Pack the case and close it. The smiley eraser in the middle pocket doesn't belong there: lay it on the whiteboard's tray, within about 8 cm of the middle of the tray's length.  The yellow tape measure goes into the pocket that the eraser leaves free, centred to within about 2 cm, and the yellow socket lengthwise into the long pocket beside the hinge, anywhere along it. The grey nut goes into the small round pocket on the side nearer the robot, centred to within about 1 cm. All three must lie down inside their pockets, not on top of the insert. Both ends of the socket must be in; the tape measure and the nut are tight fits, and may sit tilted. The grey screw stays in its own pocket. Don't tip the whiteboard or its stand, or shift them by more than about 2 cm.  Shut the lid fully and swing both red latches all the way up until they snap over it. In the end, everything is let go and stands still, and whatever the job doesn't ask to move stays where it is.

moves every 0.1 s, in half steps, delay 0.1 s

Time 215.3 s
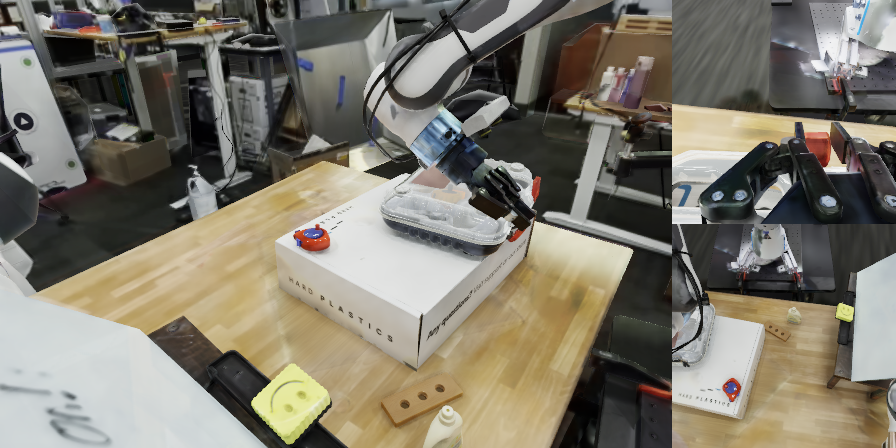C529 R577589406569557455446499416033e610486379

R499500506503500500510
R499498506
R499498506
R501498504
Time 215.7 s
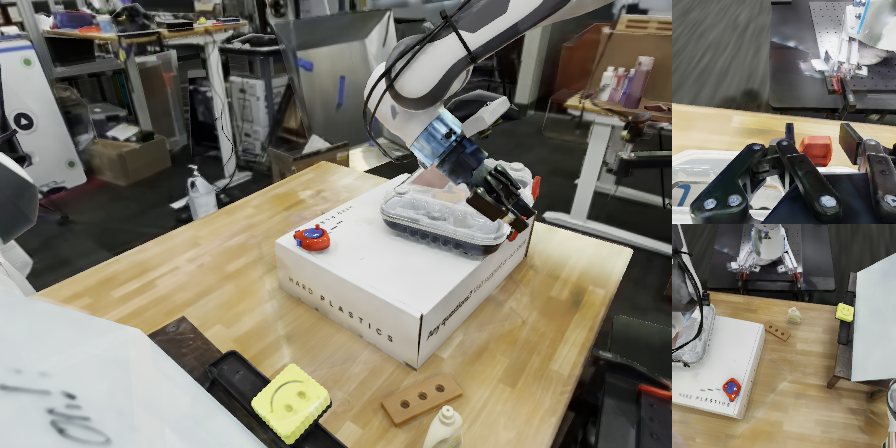C529 R577589406569557455446499416043e610486379

R500498503
hold
hold
hold
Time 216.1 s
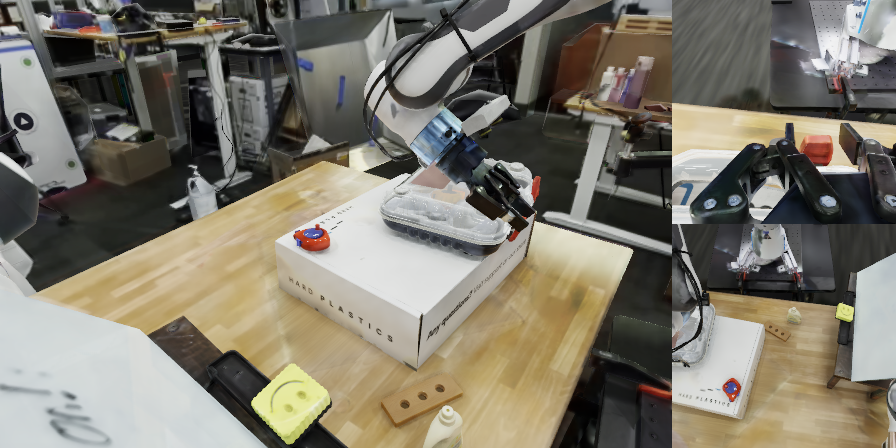C529 R577588406569557456446500416043e610485378

hold
R508478497501496502500
R512456493500492503500
R511452494501478512505
R508454497502466519505
R503466500504456525506
R505476506505448524500
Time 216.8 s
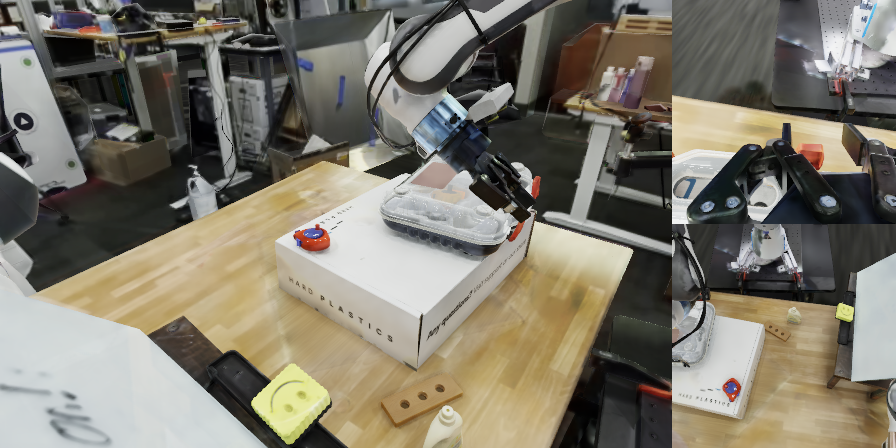C529 R575583405568563463455497411048e613479374

R506482508507446525500
R507484510505444524500
R507484512505444524505
R505484514507444525505e543440424
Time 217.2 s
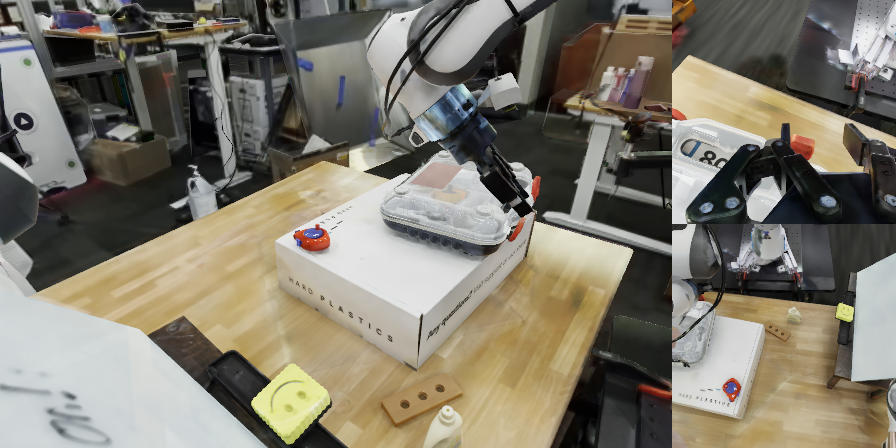C529 R574581405565574481478495403051e618470365

R504484515507444525507e545442420
R504486515507444525500
R505488516508444524506
R502490516508444524500
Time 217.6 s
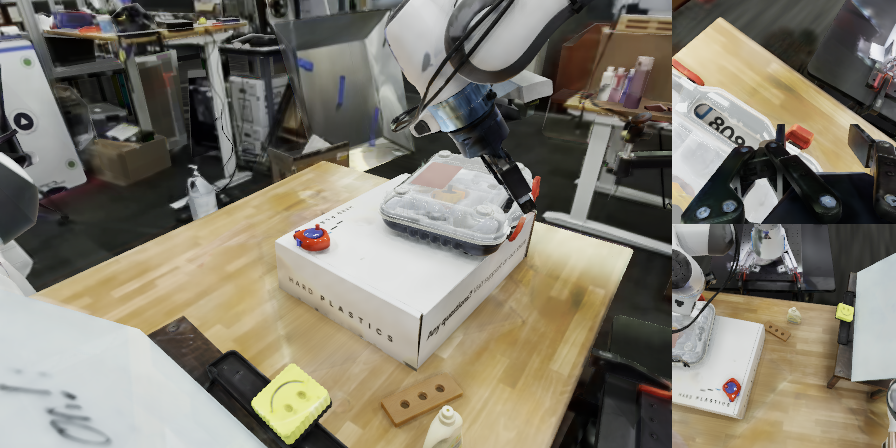C529 R573580405556583499504496400058e624462355

R501492517508444524506
R496492518508446524500
R491494517507446525506
R483494518505446529500
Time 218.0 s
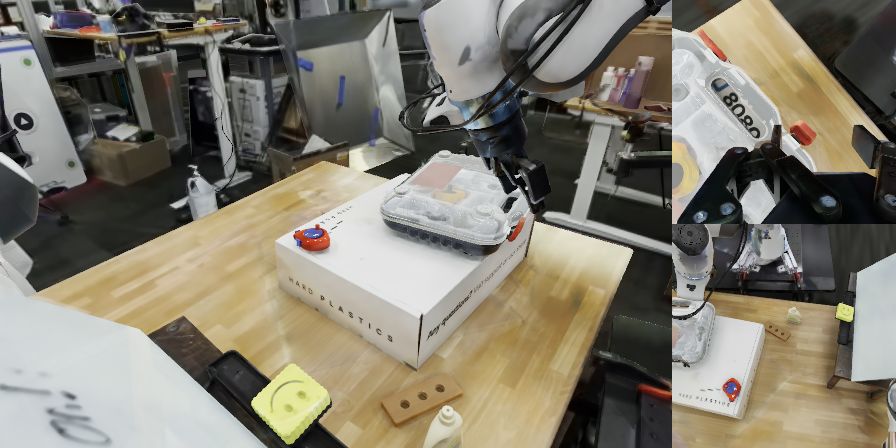C529 R574580406546587516530502404064e633459346

R477494515503446533507
R471492515502448539500
R471490515502448539507
R470488513502448542500
